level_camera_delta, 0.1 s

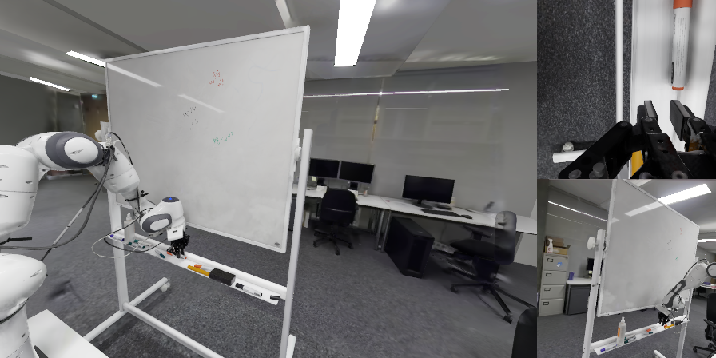R -433 616 841, 3 98 19, 33 -19 92, 21. Camera 669, 1 19 98, 100 -8 0

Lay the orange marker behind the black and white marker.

R576498464497499499501
